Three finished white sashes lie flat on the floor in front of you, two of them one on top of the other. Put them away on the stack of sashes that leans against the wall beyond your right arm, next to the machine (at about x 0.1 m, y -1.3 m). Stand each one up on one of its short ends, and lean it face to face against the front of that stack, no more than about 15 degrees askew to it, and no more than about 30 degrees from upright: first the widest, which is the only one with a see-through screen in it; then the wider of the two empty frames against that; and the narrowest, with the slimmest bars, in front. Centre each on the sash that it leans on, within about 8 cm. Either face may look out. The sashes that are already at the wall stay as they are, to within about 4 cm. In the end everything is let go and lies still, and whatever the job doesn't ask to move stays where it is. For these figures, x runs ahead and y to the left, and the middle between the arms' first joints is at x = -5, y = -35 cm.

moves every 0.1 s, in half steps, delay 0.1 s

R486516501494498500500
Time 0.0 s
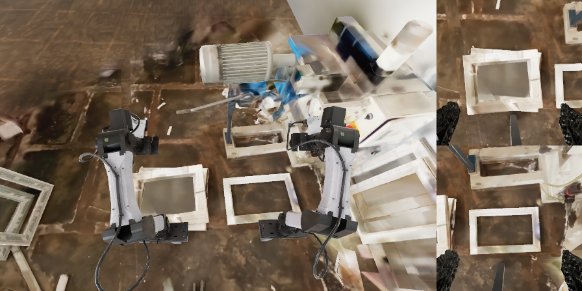C559 R589671355497589546600501505094 L432671349498590544600501503094

R470532501488496503500
R448560504478494504500
R435578504471494503500
R419600506463496500500
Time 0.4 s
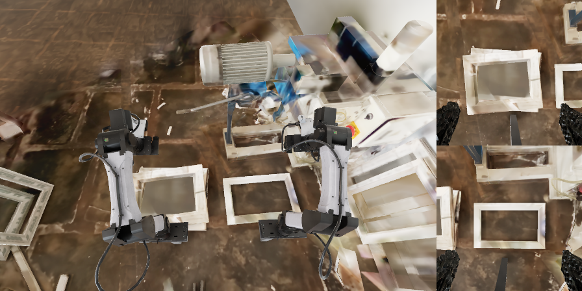C559 R582677354493592539599503510094 L432671349498590544600501503094

R407614509460496497500
R399626510460500492500
R397632511461502490500
R395634512468504485500
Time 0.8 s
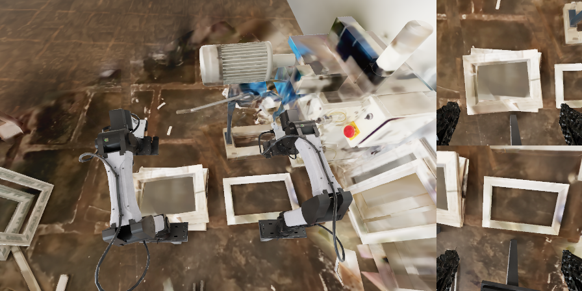C559 R564696354491598515598506519094 L432671349498590544600501503094

R395634512474506482500
R393636512479506480500
R393636512486508480500
R393638512492510480500
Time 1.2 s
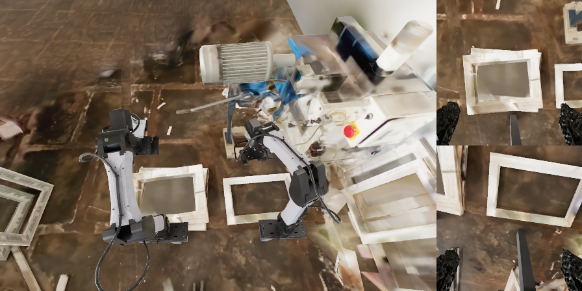C559 R544719355499600497597502523094 L432671349498590544600501503094

R395638512497510482500
R392636515504510483500
R388632521510510487500
R382628528519510493500
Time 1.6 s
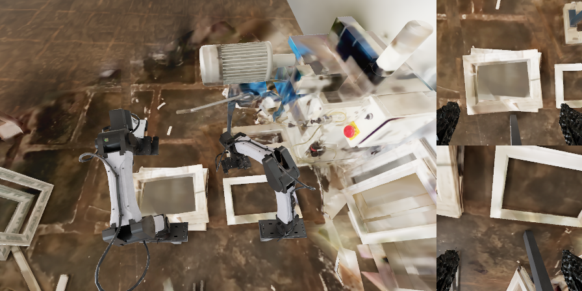C559 R526744353508599491597494524094 L432671349498590544600501503094

R380628528522510496500
R379630526525512499500
R379632526526512500500
R380632524527514504500
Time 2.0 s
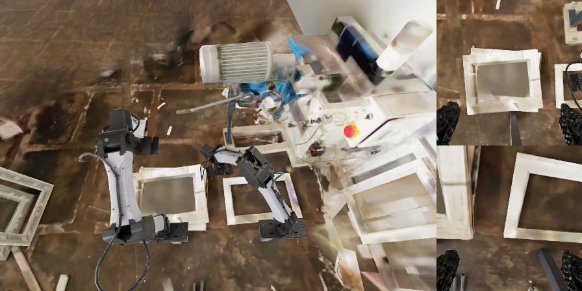C559 R506767354510600498597491524094 L432671349498590544600501503094

R382632523531514507500
R392622521530514510500
R400612520530512512500
R418590520527512513500
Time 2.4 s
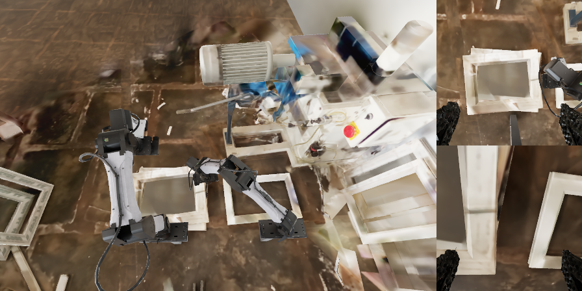C559 R487789355505599509598494520094 L432671349498590544600501503094

R431576521525512514500
R450554520521512509500
R464542518517510506500
R480526514514508503500
